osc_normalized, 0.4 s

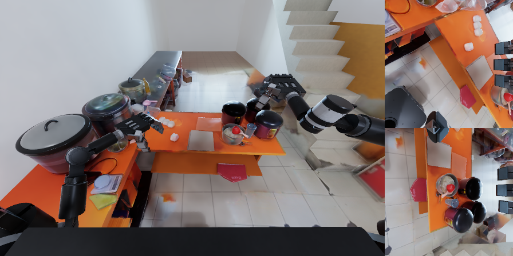R 651 -376 683, 16 5 -99, -72 69 -8, 114, tips -112 -40 144, -161 -173 131, -135 -195 131, -110 -215 122. L 520 236 513, -4 3 -100, 100 6 -4, 114, tips -112 41 144, -161 174 130, -136 197 130, -109 215 122. Base. Camera 37 1 1043, 75 0 -66, 0 -100 0

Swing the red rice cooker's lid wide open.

[-0.002, -0.005, -0.192, -0.001, 0.004, -0.005, -1.00, 0.000, 0.000, 0.000, 0.000, 0.000, 0.000, 0.000, 0.000, 0.000, 0.000, 0.000, 0.000, -0.001, -0.001, -0.175, 0.000, 0.000, 0.000, -1.00, 0.000, 0.000, 0.000, 0.000, 0.000, 0.000, 0.000, 0.000, 0.000, 0.000, 0.000, 0.000, 0.000, 0.000, 0.000]
